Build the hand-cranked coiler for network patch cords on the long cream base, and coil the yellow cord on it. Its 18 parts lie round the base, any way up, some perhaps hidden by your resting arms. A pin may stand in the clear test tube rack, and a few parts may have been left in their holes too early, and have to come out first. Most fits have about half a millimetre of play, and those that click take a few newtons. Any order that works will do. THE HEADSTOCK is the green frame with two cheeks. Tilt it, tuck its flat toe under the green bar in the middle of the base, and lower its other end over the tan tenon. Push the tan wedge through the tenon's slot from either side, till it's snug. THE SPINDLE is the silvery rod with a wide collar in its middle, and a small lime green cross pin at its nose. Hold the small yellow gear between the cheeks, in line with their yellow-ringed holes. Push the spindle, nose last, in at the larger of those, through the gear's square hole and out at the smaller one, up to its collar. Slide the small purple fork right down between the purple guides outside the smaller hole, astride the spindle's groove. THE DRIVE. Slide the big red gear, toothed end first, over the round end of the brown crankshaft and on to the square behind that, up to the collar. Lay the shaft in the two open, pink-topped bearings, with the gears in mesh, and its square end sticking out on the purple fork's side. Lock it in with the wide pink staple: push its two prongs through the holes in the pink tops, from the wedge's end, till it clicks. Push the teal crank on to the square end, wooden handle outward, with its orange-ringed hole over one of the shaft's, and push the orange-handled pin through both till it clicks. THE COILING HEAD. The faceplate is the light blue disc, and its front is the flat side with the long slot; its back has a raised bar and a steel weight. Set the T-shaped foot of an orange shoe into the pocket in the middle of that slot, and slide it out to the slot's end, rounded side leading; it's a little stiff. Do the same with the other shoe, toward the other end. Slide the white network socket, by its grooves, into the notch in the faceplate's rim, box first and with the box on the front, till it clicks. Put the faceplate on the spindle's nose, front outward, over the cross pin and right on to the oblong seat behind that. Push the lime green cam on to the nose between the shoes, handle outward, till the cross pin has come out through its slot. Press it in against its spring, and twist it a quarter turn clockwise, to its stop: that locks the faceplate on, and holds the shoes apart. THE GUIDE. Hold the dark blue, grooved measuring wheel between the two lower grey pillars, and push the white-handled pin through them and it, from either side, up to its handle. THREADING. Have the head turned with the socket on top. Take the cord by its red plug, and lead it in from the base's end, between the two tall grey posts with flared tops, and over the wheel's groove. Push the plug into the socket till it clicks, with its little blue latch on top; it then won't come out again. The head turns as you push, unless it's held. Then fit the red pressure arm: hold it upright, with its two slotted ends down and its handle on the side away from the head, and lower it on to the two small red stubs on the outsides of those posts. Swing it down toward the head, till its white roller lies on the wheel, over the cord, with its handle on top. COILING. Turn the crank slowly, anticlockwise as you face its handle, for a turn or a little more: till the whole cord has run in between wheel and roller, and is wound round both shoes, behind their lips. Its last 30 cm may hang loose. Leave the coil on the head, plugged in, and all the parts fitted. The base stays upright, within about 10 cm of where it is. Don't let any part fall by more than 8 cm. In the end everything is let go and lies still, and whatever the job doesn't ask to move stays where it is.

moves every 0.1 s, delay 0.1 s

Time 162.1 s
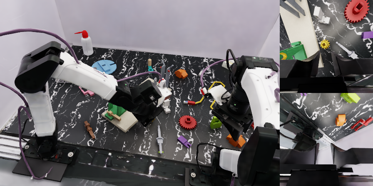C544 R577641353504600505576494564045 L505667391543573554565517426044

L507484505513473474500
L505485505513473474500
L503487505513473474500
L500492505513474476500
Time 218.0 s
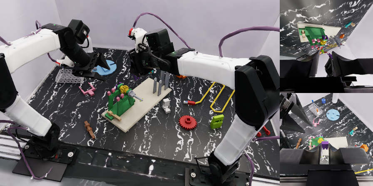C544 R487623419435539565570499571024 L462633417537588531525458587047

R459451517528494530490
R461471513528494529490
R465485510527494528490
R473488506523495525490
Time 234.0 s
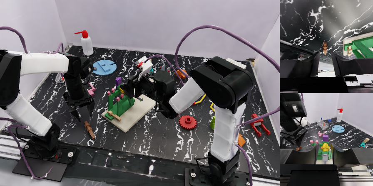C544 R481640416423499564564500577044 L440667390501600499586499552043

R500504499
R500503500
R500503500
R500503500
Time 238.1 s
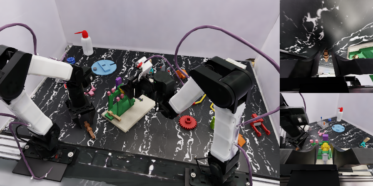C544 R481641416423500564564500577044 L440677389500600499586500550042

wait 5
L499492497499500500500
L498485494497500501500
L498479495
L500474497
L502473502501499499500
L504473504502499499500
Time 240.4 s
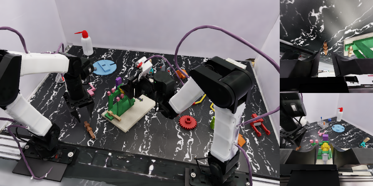C544 R481641416423500564564500577044 L440667389500600499586500551042

hold
L501500498500500500508
L502499495500500500508
L503499492500499500505
L503499490
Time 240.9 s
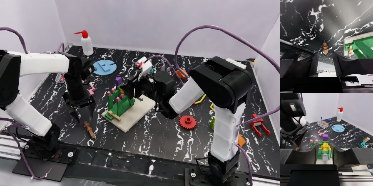C544 R481641416423500564564500577044 L441667389500600500586500551049

L501501491
L499503493
L497504494498498501500
L497504494
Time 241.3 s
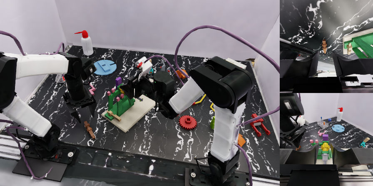C544 R481641416423500564564500577044 L442666388501600501586498552049

L497505494
L497505494
L497505495
L497504495
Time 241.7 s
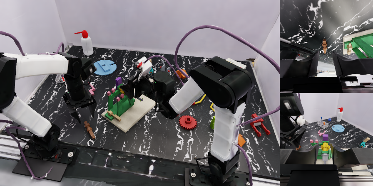C544 R481641416423500564564500577044 L442666387501600501585499553049

L498503497
L499502498
hold
hold
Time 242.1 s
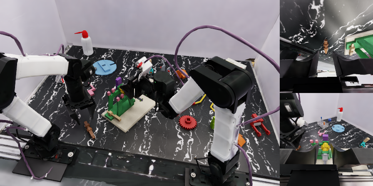C544 R481641416423500564564500577044 L441667386500600500585500553049

hold
L502507504501500499500
L503513508502500498500
L503513508502500498500
L504514508502500498500
L504514508502500498500
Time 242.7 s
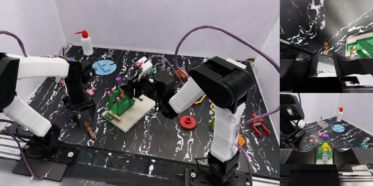C544 R481641416423500564564500577044 L441670386500600500585500553049

L503515507
L502514505
L501512504
L500510503500500499500
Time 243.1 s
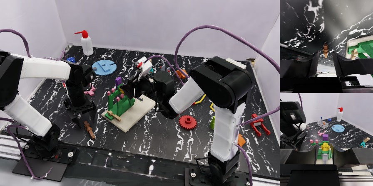C544 R481641416423500564564500577044 L441673386501600500585499553049

L500510502
L499510501498500500500
L500508501
L500505503
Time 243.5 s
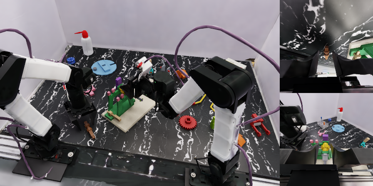C544 R481641416423500564564500577044 L441676386500600499585500553049

L501503504
L501502504
L501502503
L501502503
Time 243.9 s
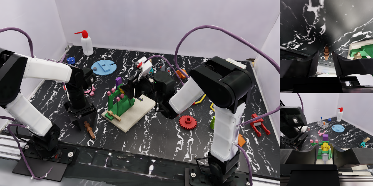C544 R481641416423500564564500577044 L441676386500600499585501553049

L501502503
L501501502
hold
hold
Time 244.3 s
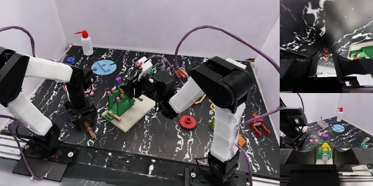C544 R481641416423500564564500577044 L441677387500600499585500553049

hold
hold
L500499500501500500460
L500499500501500500460
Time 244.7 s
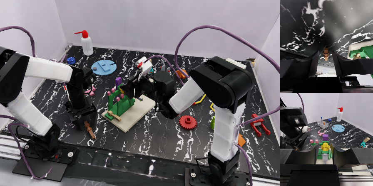C544 R481641416423500564564500577044 L441677387500600499585500553044

L500500500501500500462
L500499500500500500481
L500499500500500500481
L500499500500500500481
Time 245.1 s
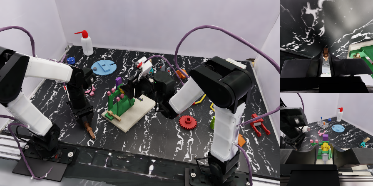C544 R481641416423500564564500577044 L441677387501600499585500553019

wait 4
R510504499493505497511 L498488494498500501490
R520509498486509494511 L495475489496501502490
R533512495480514492508 L497467493497501502490
R544510492478518492500 L501463500500501500490
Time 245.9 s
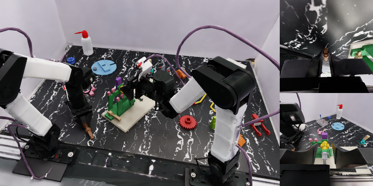C544 R484642416426507567567503574055 L440673385500600498585501553019

R552517489476520492500 L503474503
R555528486473521491500 L502486502500501500490
R543532487477517491500 L502494500
R543534484477517491500 L502496500
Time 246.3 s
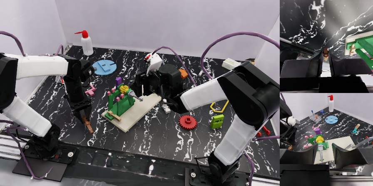C544 R496641415439522576579510561055 L441667386500600499585500553019

R545534482478517491500 L502496501
R541529483481515493500 L502496502
R544525481482517493500 L502496502
R545526478482517493500 L503496502
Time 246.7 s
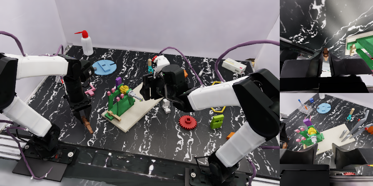C544 R506646412451537579587513548055 L441667386500600499585501553019

R544526476483517492500 L502497502
R548526474483517492500 L502498502
R548527471483518491500
R549528469483518491500
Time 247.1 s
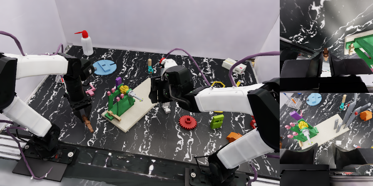C544 R515649407462547580592513536055 L441666387501600499585500553019

R550528467484518491500
R551528465484518491500
R553528463485519490500
R541523470487515492500
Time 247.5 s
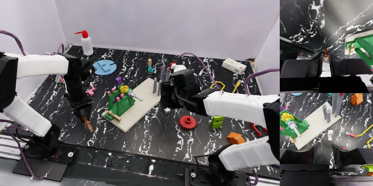C544 R528654400478559578598510519055 L441666387500600499585500552019

R539524471488515492500
R538525473489514492500
R539526472490514492500
R536522473491513493500
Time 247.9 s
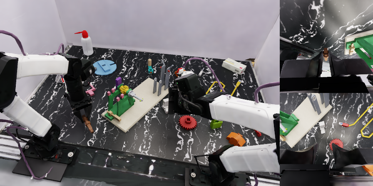C544 R537658394490565575599506508055 L441666387500600499585500552019

R532519477492512494500
R525515482493510495500
R521517484494508495500
R518517484495507496500
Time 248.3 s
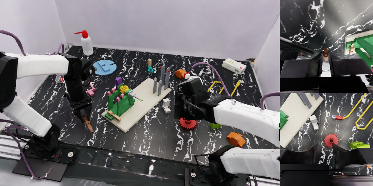C544 R542660391497568573600504501055 L441666387500600499585500552019

R517518485495506496500
R516516486496506497500
R515515488496506497500
R515515488497505497500
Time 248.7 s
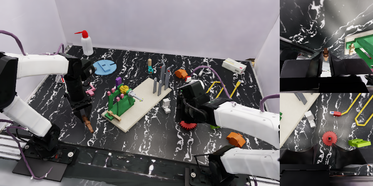C544 R544663389499569572600503499055 L441666387500600499585500552019

R514513489497505497500
R512510491498505497500
R510506493499504498500
R509506494499504498500
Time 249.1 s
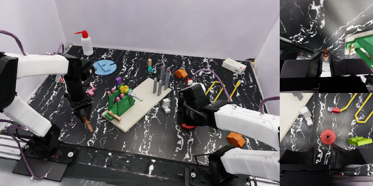C544 R545665387500570571600502497055 L441666387500600499585500552019

R509506494498504498500
R509506494498504497500
R508505494498503498500
R507505494498502498500
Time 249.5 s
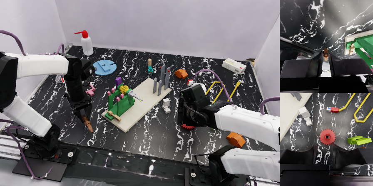C544 R546666387502570571600502495055 L441666387500600499585500552019

R504504495
R502502498
hold
hold
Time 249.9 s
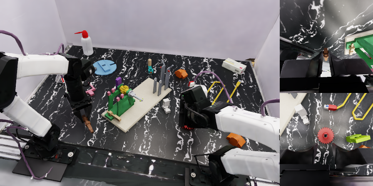C544 R547666386504571570600500494055 L441666387500600499585500552019

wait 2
R498499505504499502500
R496497509508498504500
R496498511510497505500
R494495513512496506500
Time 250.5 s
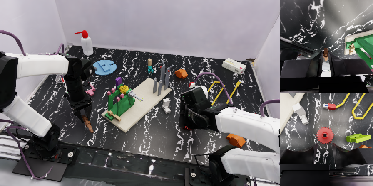C544 R548668386504570571600501493055 L441666387500600499585500552019

R492494515513495506500
R491494515513494506500
R492498515508495504500
R493500515504496503500
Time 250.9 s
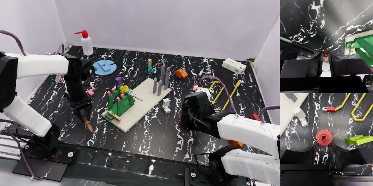C544 R549669387502565576600504493055 L441666387500600499585500552019

R493502515502496501500
R492501513502496501500
R491498512501496501500
R492497512500497501500
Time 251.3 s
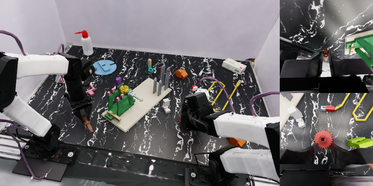C544 R550672389503566575600504493055 L441666387500600499585500552019

R493499512497497499500
R494500512495498498500
R494502510494498498500
R496502506495497499500
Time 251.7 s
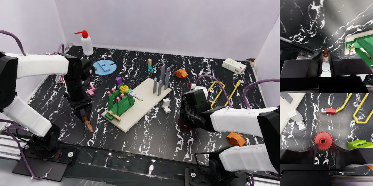C544 R549672393505568573600502491055 L441666387500600499585500552019

R498504500496497499500
R498504497496497499500
R498504497497497499500
R498504497497497499500
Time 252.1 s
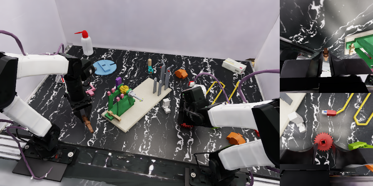C544 R549672394505569572600502491055 L441666387500600499585500552019

R498504497497497499500
R498504497497497499500
R498504497497497499500
R498504496497497499500
R498504496497497499500
R499504496497497499500
R499504496497498500500
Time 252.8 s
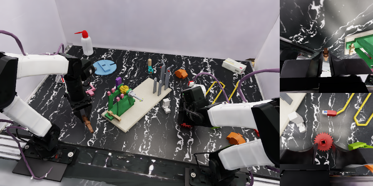C544 R549672394505569572600501492055 L441666387500600499585500552019

R499504496497498500500
R499504496497499500500
R499504496
R500504496
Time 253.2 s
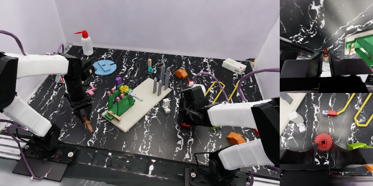C544 R548672394505569572600501493055 L441666387500600499585500552019

R500504496
R500504496
R500504496
R500504496
R500504496
R500504496
R500504496
R500504496
R500504496
R500504496
R500504496
R500504496
R500504496
R500504496
R500504496
R500504496
R501502487496499499500
R502501479494500497500
R502500478494500497500
R502495478495500498500
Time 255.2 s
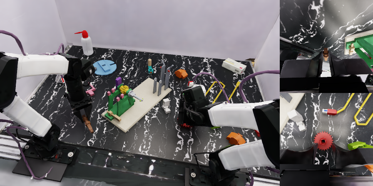C544 R549672391504571570600500494055 L441666387500600499585500552019

R502491480497501498500
R499484484500501500500
R494476491505501502500
R493475502508502503500
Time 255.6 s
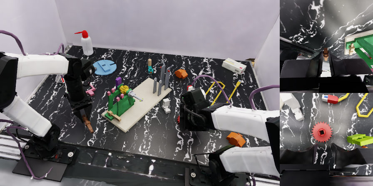C544 R549672384504576565600497497055 L441666387500600499585500552019

R494477509509504504500
R497482511508504503500
R497484512508504503500
R496483513508504503500
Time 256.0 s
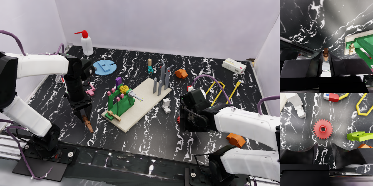C544 R548671382504576565600497498055 L441666387500600499585500552019

R496483514509504503500
R496483513508503503500
R496487510507502503500
R497491508505501503500
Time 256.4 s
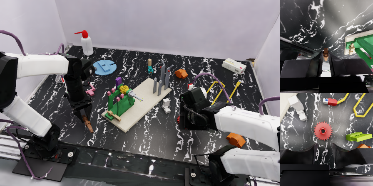C544 R548668384505574567600498495055 L441666387500600499585500552019

R497495505503501502500
R498499503
hold
hold
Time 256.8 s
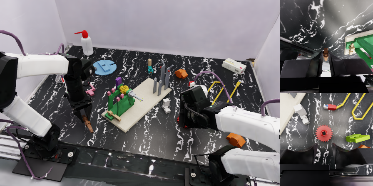C544 R547666386504571570600500494055 L441666387500600499585500552019

hold
R500502499
R500502499
hold
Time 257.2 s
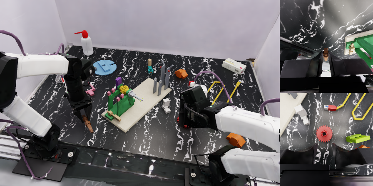C544 R547666386504571570600500494055 L441666387500600499585500552019

hold
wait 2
R500501496495492498500
R500503492490486496500
R500501491486479495500
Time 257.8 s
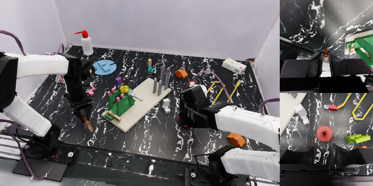C544 R547666386502572570600500497055 L441666387500600499585500552019

R502502489484474494500
R501501488484470495500
R499499487485467496500
R497498489488465499500
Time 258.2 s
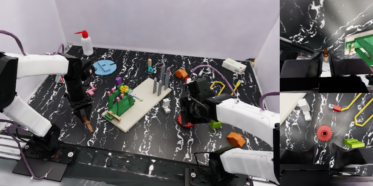C544 R548664386494578562599496514055 L441666387500600499585500552019

R496497491490464501500
R496499493493465502500
R495500494495465503500
R494502496497465505500
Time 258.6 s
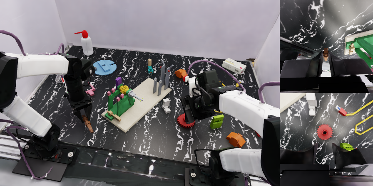C544 R550662387478583552591498542055 L441666387500600499585500552020

R494503497499466506500
R493505499501466508500
R491506500503467509500
R491505502507468511500
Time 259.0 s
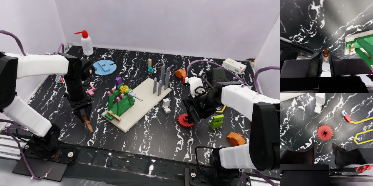C544 R551664389463582544577501564055 L441666387500600499585500552020

R491503503509471512500
R490499503510477511500
R491498503509482510500
R492498502508486508500
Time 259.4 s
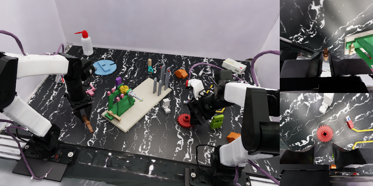C544 R552666390450577540563501577055 L441666387500600499585500552020

R496501500505490508500
R498502499504491507500
R496502497503493507500
R494500496502494507500
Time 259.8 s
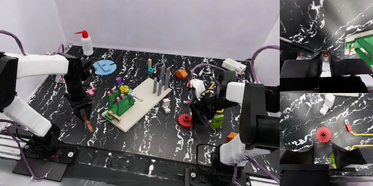C544 R554667392446574540559500581055 L441666387500600499585500552020

R492498496502495506500
R492499495501495506500
R492499495500496506500
R492499494500496506500
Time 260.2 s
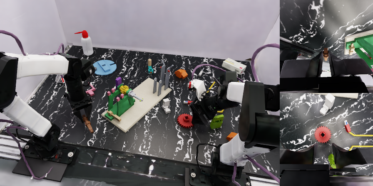C544 R554666392445573540557498582055 L441666387500600499585500552020

R492500494499497506500
R493501494499498505500
R495502494498499503500
R497503494
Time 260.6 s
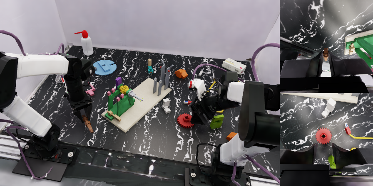C544 R552665392441570540555499583055 L441666387500600499585500552020

R499504494
R499504494
R500504495
R500503496
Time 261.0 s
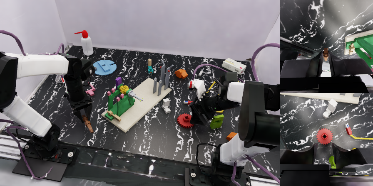C544 R551666391440570539555501584055 L441666387500600499585500552020

hold
hold
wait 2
R500500507504502499500
R498500512509503498500
